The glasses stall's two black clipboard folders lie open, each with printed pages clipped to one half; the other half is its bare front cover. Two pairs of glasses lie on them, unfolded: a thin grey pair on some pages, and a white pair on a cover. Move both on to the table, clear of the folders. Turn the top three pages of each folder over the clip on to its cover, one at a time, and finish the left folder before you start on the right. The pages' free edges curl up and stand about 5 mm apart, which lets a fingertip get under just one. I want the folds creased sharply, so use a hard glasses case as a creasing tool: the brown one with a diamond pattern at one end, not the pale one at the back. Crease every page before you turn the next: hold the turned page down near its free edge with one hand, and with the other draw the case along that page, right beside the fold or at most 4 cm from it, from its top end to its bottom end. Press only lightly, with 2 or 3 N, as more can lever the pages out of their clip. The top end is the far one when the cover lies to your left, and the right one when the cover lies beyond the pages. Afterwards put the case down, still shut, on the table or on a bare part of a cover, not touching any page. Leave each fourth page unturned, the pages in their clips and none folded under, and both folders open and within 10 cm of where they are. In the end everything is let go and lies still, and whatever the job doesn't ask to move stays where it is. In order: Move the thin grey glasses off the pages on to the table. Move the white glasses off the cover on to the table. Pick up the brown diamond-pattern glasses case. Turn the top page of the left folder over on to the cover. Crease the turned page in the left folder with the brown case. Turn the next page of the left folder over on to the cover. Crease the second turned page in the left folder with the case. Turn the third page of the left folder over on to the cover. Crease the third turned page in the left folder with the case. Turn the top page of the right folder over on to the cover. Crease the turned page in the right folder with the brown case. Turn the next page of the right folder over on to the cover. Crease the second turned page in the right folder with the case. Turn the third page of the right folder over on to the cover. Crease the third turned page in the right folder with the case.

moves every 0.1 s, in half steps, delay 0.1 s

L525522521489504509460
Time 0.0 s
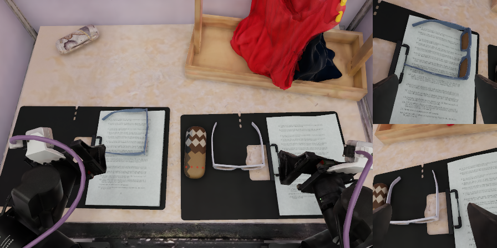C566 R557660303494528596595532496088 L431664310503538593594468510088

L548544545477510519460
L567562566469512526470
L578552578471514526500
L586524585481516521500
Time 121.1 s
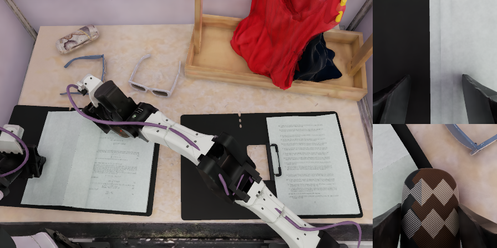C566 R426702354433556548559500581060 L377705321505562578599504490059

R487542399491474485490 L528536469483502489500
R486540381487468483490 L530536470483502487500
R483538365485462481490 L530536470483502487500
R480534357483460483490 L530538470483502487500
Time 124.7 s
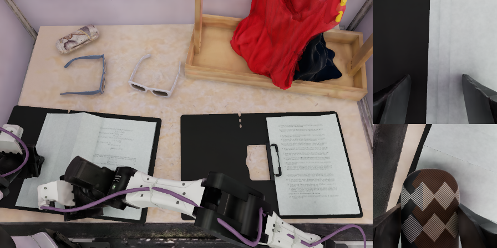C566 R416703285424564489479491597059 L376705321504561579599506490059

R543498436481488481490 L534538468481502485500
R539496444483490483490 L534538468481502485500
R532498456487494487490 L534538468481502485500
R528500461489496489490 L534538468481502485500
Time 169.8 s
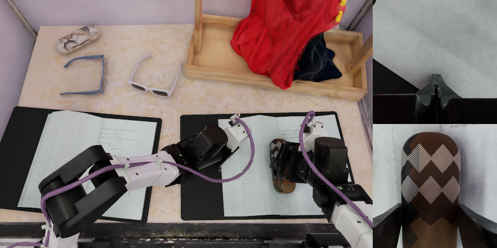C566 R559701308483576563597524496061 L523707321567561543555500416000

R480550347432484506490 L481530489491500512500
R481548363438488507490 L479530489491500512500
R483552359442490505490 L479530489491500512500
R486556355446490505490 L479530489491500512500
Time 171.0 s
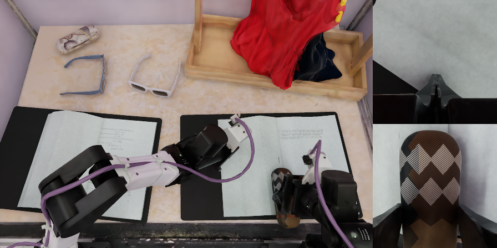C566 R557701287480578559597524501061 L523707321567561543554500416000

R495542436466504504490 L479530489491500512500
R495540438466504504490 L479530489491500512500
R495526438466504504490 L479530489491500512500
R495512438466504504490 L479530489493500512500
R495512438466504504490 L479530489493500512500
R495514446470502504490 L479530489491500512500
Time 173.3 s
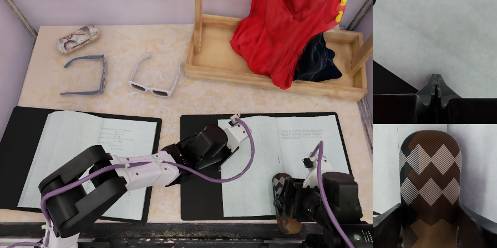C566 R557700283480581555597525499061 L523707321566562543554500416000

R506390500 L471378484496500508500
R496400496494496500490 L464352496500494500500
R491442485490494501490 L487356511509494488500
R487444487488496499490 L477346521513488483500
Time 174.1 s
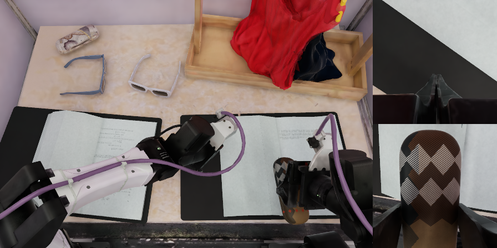C566 R551678287477582552597523507061 L506693315556573539558499419000

R467496554506524492490 L446434529515474483500
R461490564512524493490 L444432531515472483500
R440488569514518493490 L428432532517468483500
R451488559512514497490 L448426533517474481500
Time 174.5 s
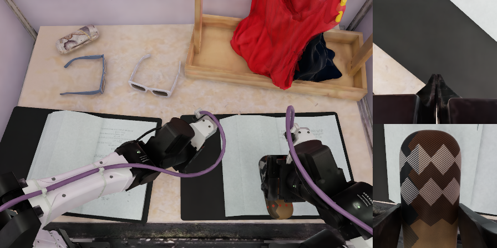C566 R544680291482586548598518505061 L494693315551574543565500424000

R451492561512516495490 L446426535519474481500
R451490561514516495490 L442432533517474483500
R434486567516512495490 L422440530517470485500
R447486555514510497490 L442438531517474485500
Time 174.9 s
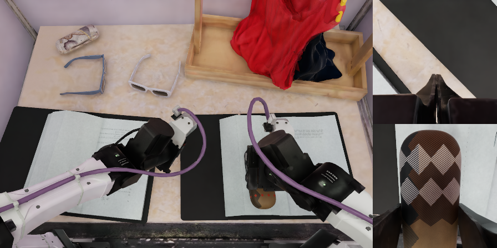C566 R535683297487587548599513503061 L482691316547573549572500431000

R449490555512512495490 L444438531517474483500
R447490557512512495490 L440440531517474485500
R433492563512510493490 L420446528517470487500
R447494551512508495490 L441446525517476487500
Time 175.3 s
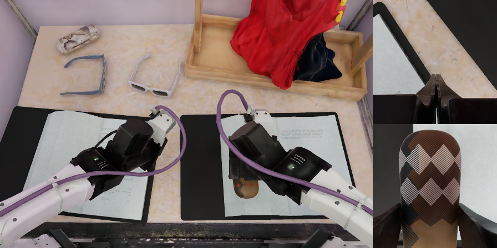C566 R526684304490587549599510502061 L471690317542573554579500438000

R449494549512508495490 L443444525517476487500
R447492551512508493490 L437448527517476489500
R433492559511508491490 L417452526517472489500
R447494547510508493490 L439452523517478489500
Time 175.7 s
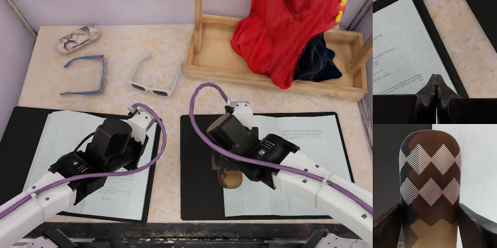C566 R517685311493587549600507502061 L460688317536572559585500448000

R452498544510508493490 L441450523519480491500
R454498544511508491490 L441452523517482491500
R439498553509508488490 L421456522516480493500
R454500540507506488490 L439456521516484493500
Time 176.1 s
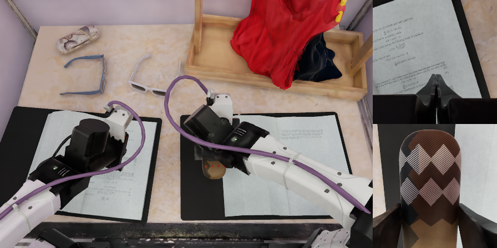C566 R507687318495586551600505502061 L448687318529572563591499459000

R468522528507506488490 L471456518518494493500
R483538517507506488490 L499460518516502495500
R487534515507506488490 L507462518516502495500
R487538515508506492490 L505460520518500495500
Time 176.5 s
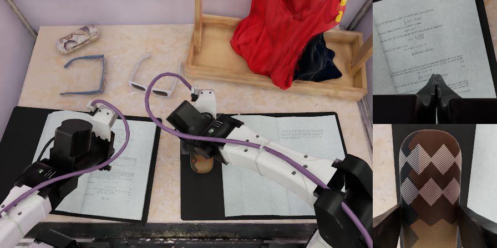C566 R501692322498587550600502502061 L442687318526572565593499463000

R493530514510506497490 L505460522518500495500
R495526514512506499490 L505460522518500495500
R504522506510506497490 L505460522518498495500
R510530501506506492490 L505464522516498495500
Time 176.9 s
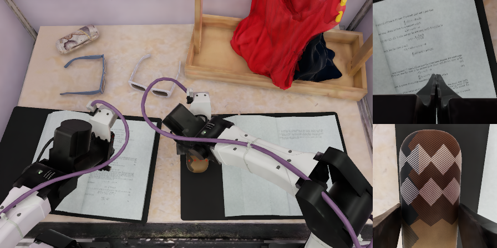C566 R498697324497586551600502501061 L442686318527571565593499463000

R512532497504506492490 L503472518512498495500
R512530499504506492490 L501482514508498496500
R514530497504506492490 L499488510
R514528497504506492490 L500492506
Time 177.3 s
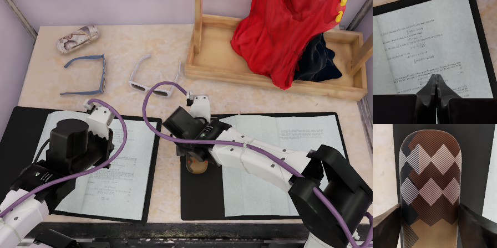C566 R498700324497586551600503501061 L442683320528567569593499463000

R512526497504506492490 L500494504
R512526497504506492490 L500496502
R514522497504506492490 L500496502
R514518495504504492490 L500496502
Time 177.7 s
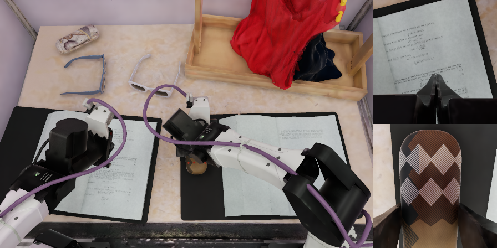C566 R498703324497586552600503501061 L442683320528566570593499463000

R516512495504504492490 L500496502
R514508495504504492490 L500496502
R514508495505504490490
R514506495505504490490
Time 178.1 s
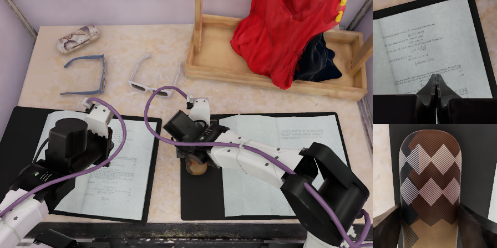C566 R498704324497585552600503501061 L442682321528565570593499463000

R514506495502504492490
R510506495502504494490
R508504496
R504502498
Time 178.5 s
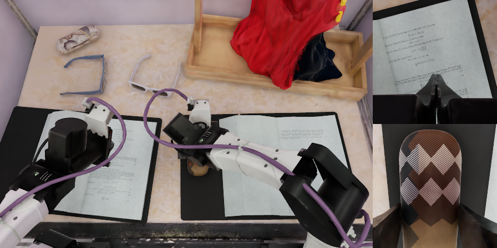C566 R499705324500585553600500500061 L442682321528565570593499463000

hold
hold
hold
R502500498498500498527
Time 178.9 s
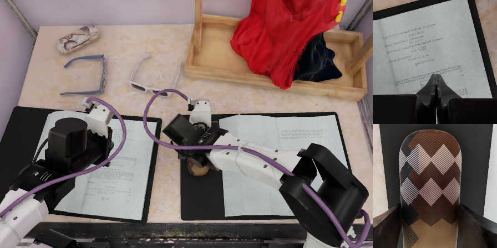C566 R500705324501584554600500499061 L442682321528565570593499463000

R502500498498500498527
R502484498498500498526
R500468498
R500430500
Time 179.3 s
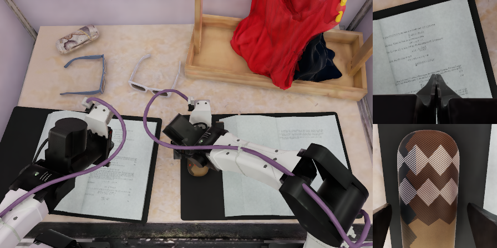C566 R500705324502584554600498498087 L442682321528565570593499463000

R494392504
R516376507506500508500
R544374504509500511500
R592410503515502515500
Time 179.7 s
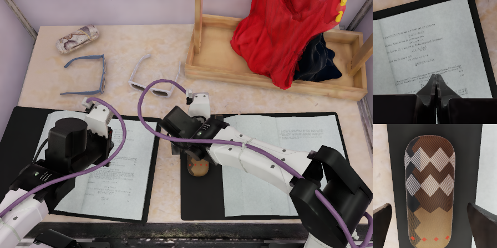C566 R500695324502584554600499498087 L442682321528565570593499463000

R628452507519504517500
R650490510519504517500
R635496521523500521500
R612486532531494528500
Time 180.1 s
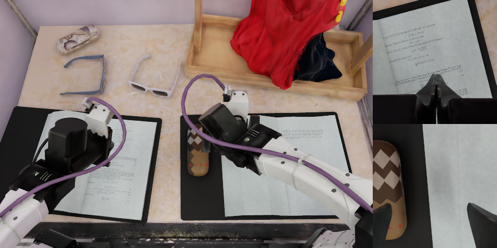C566 R526690323503580559599504489087 L442682321528565570593499463000

R604480538534490530500
R602476537536488530500
R602474539538486530500
R600476539541484528500
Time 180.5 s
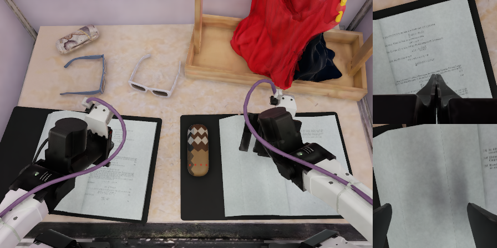C566 R545692324500575566598515484087 L442682321528565570593499463000

R600476537541482526500
R600474537543480524500
R598470539545478522500
R600468539549476521500
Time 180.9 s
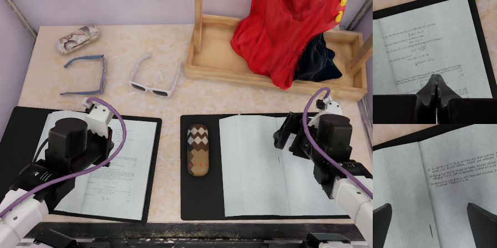C566 R568694326497567574593528478087 L442682321528566570593499463000

R600470539547474519500
R600474535547474517500
R602468535549474515500
R598456539552476511500
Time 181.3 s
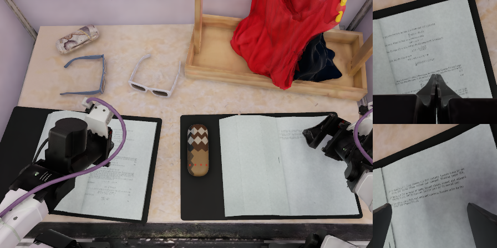C566 R588697328492558581587543477087 L442682321528566570593499463000

R600442547554478505500
R574438544550478497500
R546440534542476494500
R517446525532476492500
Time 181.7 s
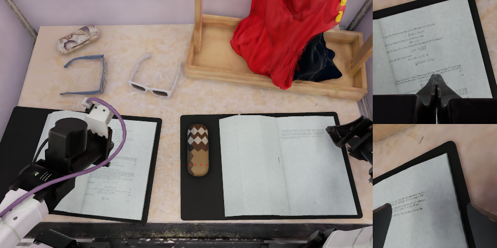C566 R604698331489546588583554483087 L442682321528566570593499463000

R507450520527480489500
R503456516523482489500
R503462514521486489500
R503464512519486491500
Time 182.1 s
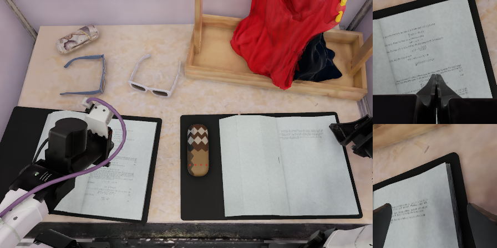C566 R605696332486541590583555489087 L442682321528566570593499463000

R505466510519486491500
R504470508514488493500
R502478508510490495500
R496488504506494498500
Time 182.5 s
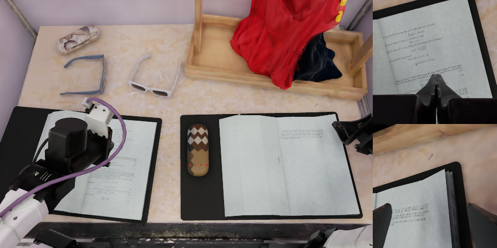C566 R606692334484536592585552495087 L442682321528566570593499463000

R494496502
R496500500
R496504498
R498506498
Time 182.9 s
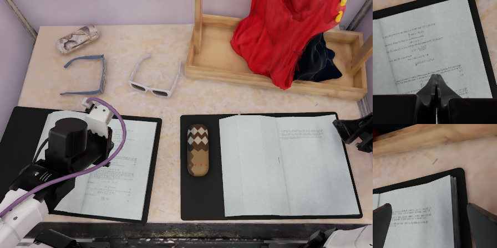C566 R606691334482533593586551499087 L442682321528566570593499463000

R498506498
R498506498
R498506498
R498506498
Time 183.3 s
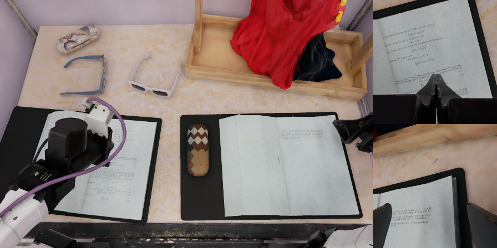C566 R606691334482533593586551499087 L442682321528566570593499463000

R498506498
R498506498
R498506498
R498504498
R500504496
R500504496
R500504498
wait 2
R502516498500500500460
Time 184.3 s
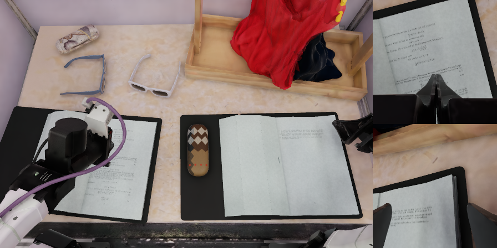C566 R606691334482534592586552498087 L442682321528566570593499463000

R506530498500500500460
R506538498500500500460
R510534501502500498469
R514520503504500494474
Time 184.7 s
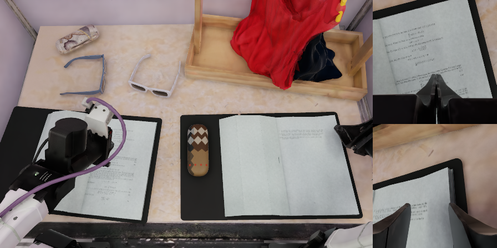C566 R605697333481536591584554496037 L442682321528566570593499463000

R516504505506498492487
R514502505506498492500
R512502505506498492500
R512506505506498492500
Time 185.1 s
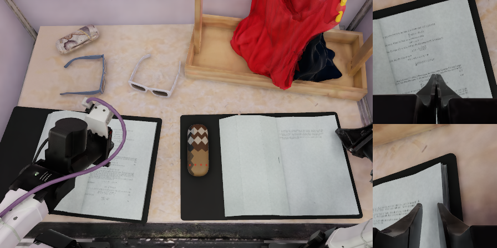C566 R606700333481536591584554496018 L442682321528566570593499463000

R512508505506498492500
R512508503506498492500
R510502503506498492500
R508496502506498492500
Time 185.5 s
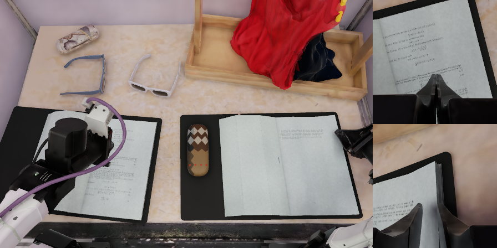C566 R607703334482536592584554495018 L442682321528566570593499463000

R506492502506496492500
R506492502504496492500
R506494502504496494500
R506494502504496494500
